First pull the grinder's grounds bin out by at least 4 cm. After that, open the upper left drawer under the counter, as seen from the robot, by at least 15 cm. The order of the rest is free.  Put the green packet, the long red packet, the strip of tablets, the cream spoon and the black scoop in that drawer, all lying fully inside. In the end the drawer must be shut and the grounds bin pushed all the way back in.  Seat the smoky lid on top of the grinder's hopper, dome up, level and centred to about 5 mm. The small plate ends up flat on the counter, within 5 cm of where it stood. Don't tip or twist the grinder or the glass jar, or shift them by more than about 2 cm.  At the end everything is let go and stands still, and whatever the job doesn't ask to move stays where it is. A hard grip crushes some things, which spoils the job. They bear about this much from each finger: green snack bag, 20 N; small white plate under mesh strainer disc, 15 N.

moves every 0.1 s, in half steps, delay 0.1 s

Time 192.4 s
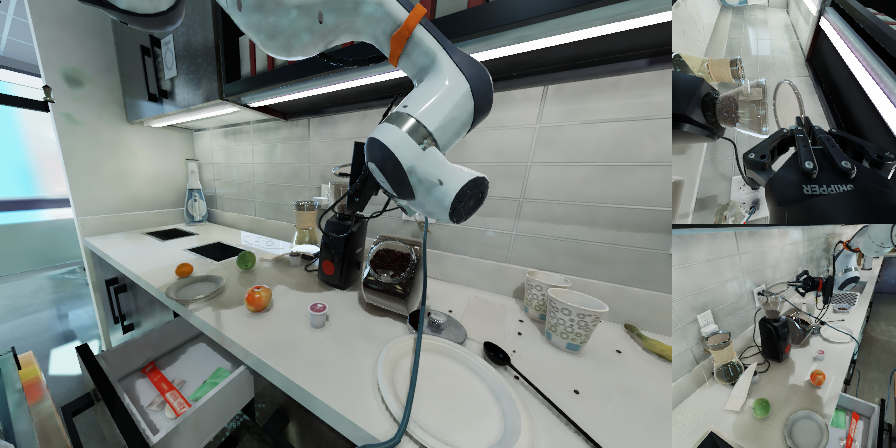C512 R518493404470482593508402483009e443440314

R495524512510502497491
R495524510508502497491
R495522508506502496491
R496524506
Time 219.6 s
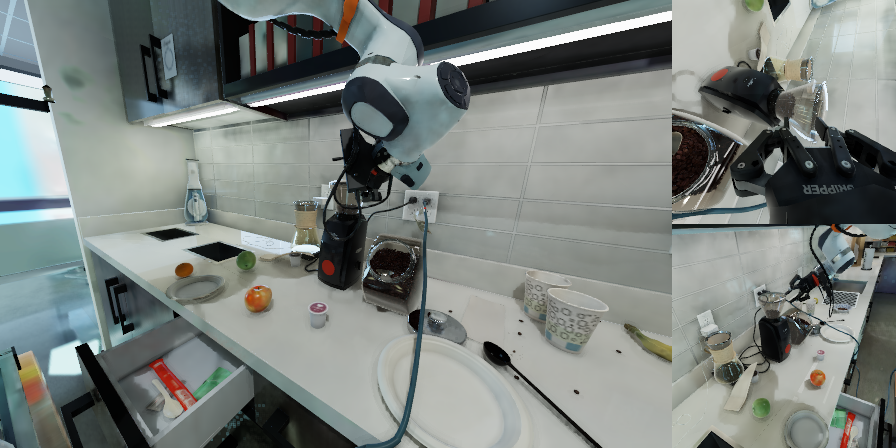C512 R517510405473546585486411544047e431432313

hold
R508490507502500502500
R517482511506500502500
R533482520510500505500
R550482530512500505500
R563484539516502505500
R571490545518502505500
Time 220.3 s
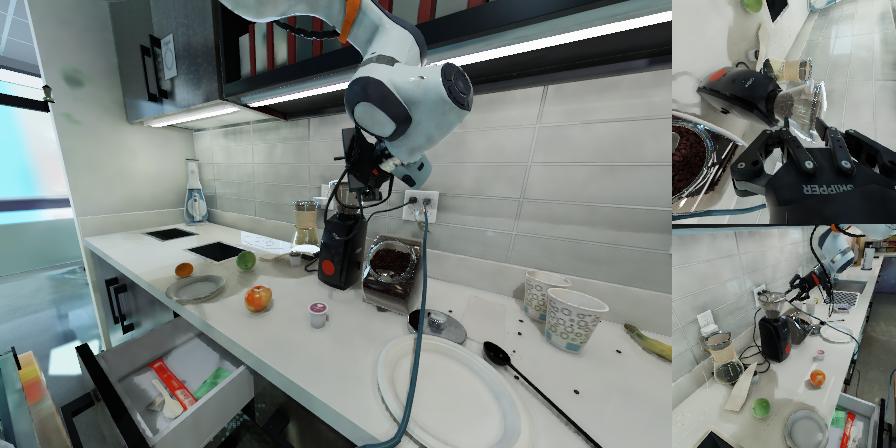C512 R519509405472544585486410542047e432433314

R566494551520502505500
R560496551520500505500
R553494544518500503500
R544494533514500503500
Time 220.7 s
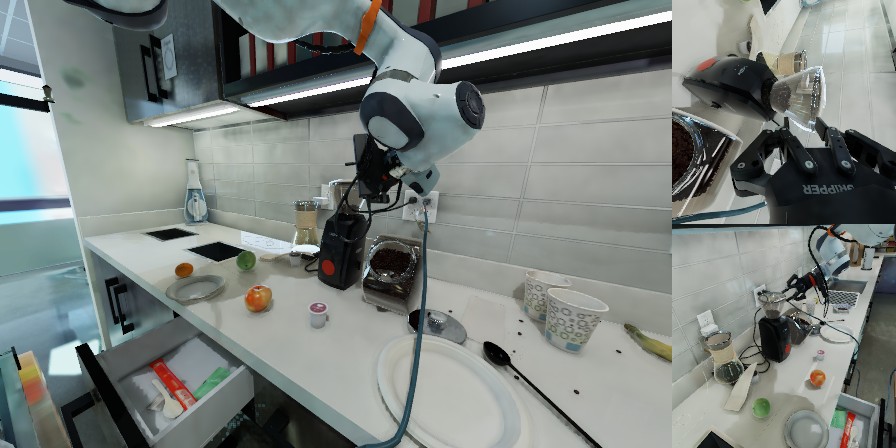C512 R524510410471538588489408536047e437437318

R534498529510502501500
R528502524510502501500
R524504524508502501500
R522506524508502501500
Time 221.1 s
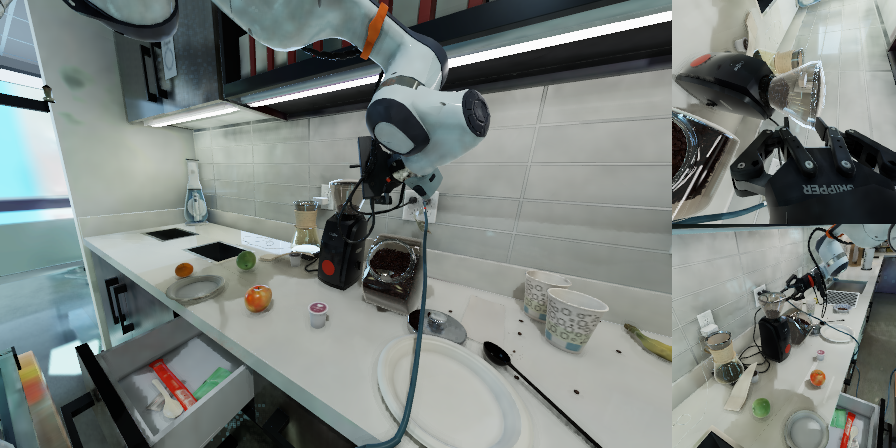C512 R525510410470537588490407535047e438439319

R518504523508502499500
R516504523508502499500
R514504523508502499500
R512504523506502500500
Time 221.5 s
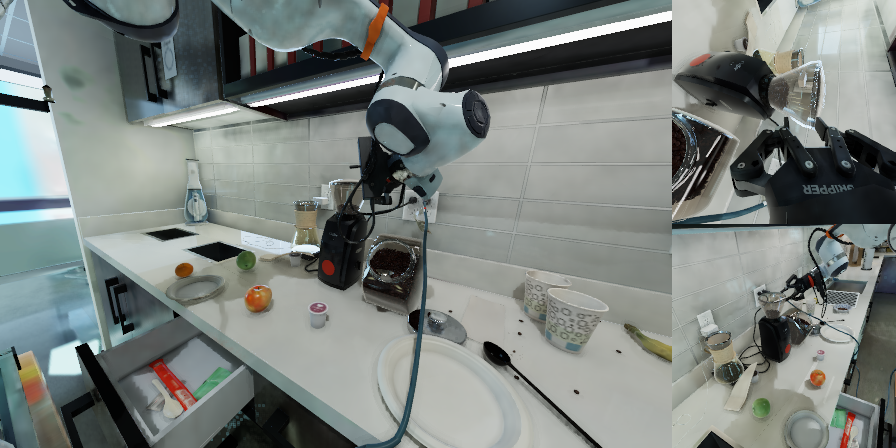C512 R525510410470536588489407535047e439439319

R508506525506502500500
R506506525506502500500
R504506524506502500500
R504506524506502500500
R504506524506502500500
R504506524506502500500
R504506524506502500500
R504506522506502500500
R507508515
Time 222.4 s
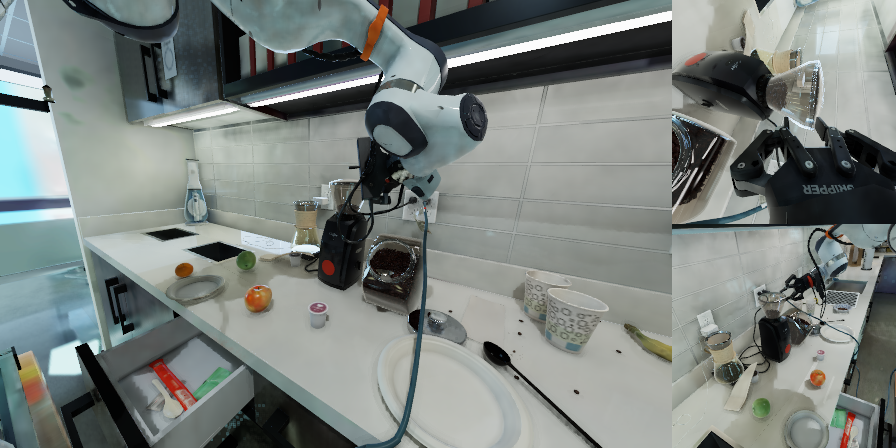C512 R524510412470535589490406533047e439439319

R509508511
R510508507
R510506505
R510506505
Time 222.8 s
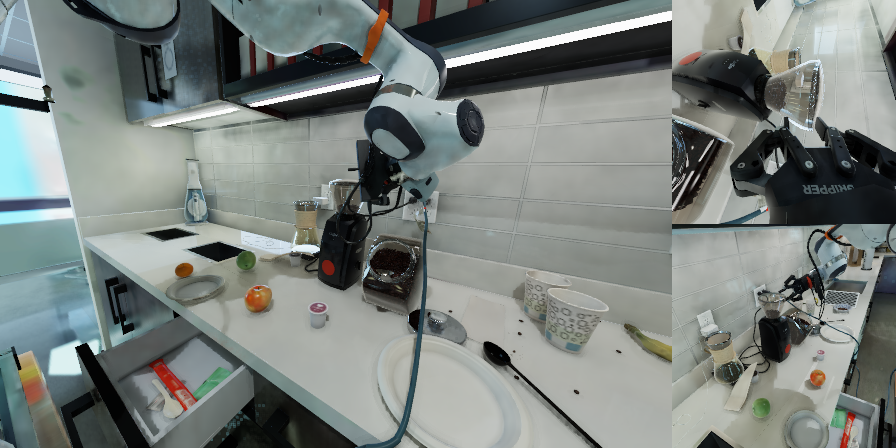C512 R524510413470533590490406532047e439440320

R510504503
R510504503
R510504503
R508498499
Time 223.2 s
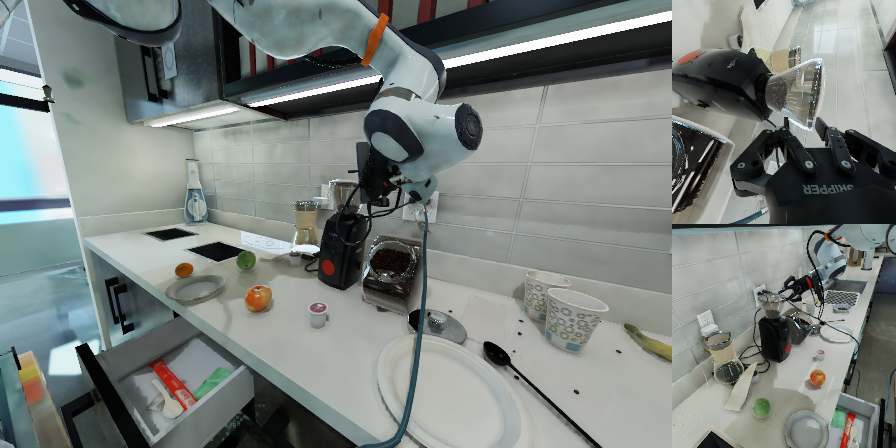C512 R524511414471533590490406532047e439440320

R508500497
R506500494
R506498494
R506498494
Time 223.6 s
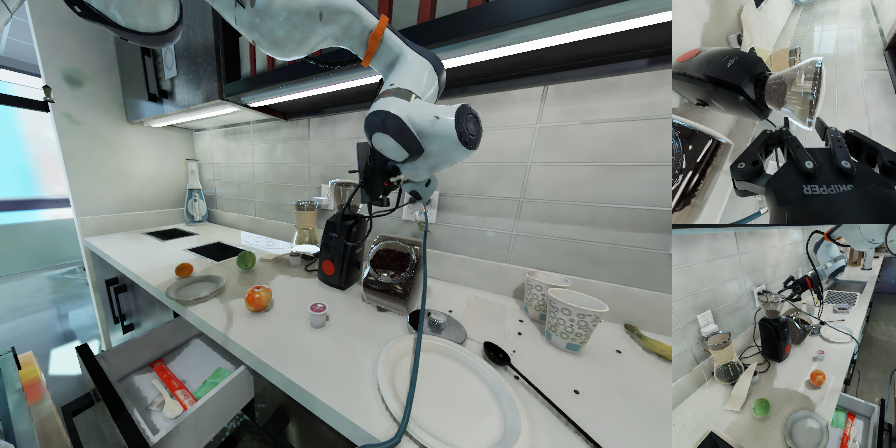C512 R525511414471533590490406532047e439440320

R504498494
R502498494
R500498496
R498496498
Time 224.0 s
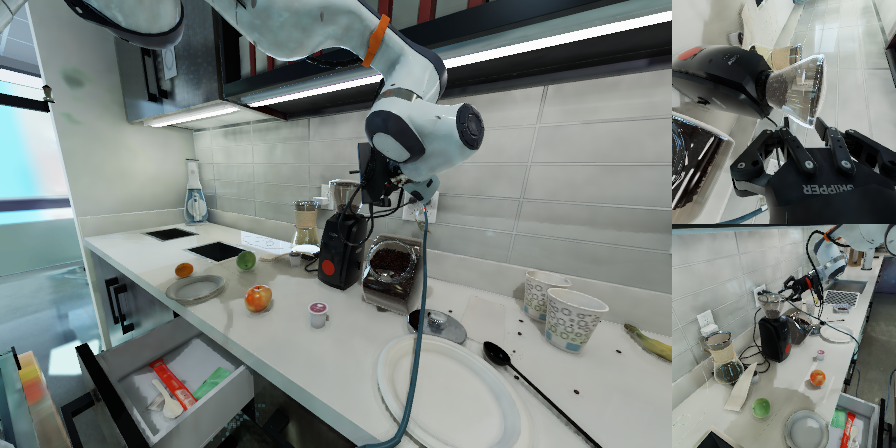C512 R526511414471534590490406532047e440441320

R496496498
R496496498
R496496498
R496496498
R496496498
R496496498
R501484490
R505472482
R515466457
R520462441
R521462433
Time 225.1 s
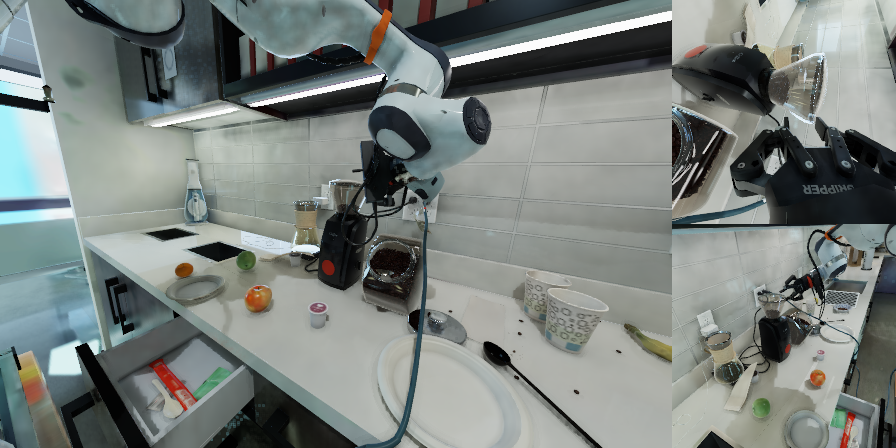C512 R528510410472535589488407534047e440440319

R510466449
R505470458
R498472468
R498474472
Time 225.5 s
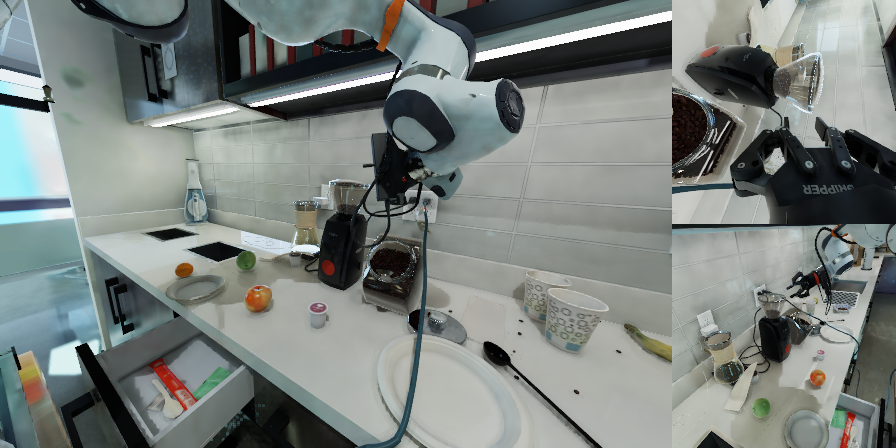C512 R532509402472535589489406534047e442440317

R498474474
R498474476
R496474478
R495474480
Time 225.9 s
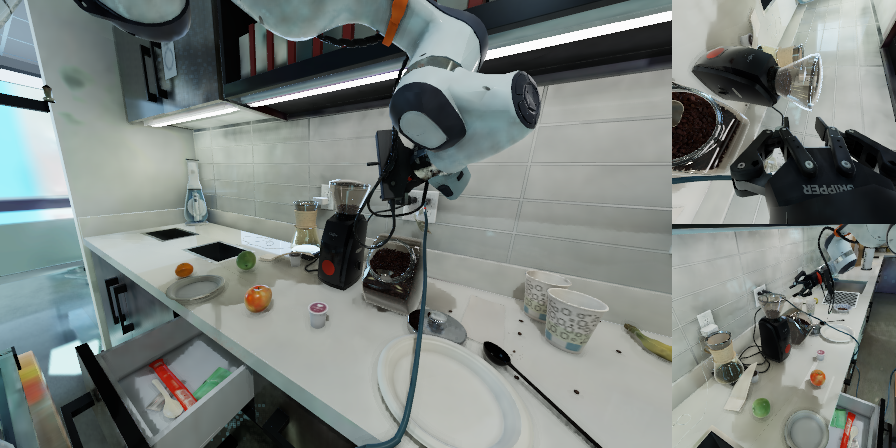C512 R533508398472535589489406534047e443440316

R495474480
R495474480
R493474485
R491476491
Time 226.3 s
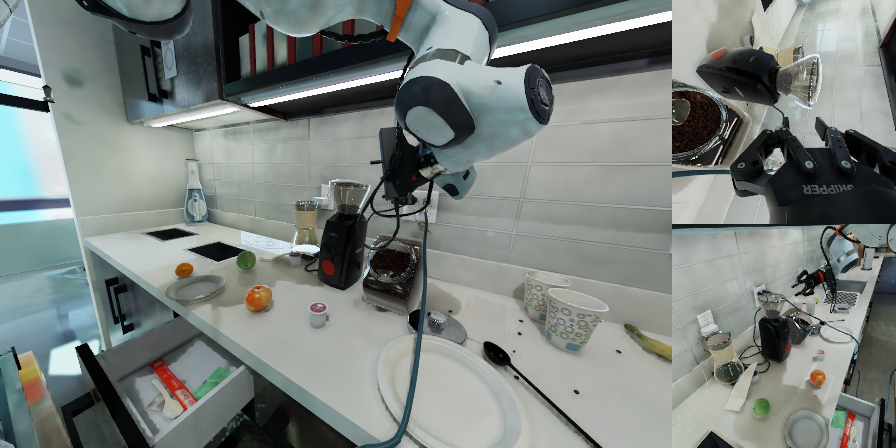C512 R534507395472535589490406534047e443440315

R488476495
R488478497
R490480497
R494486498
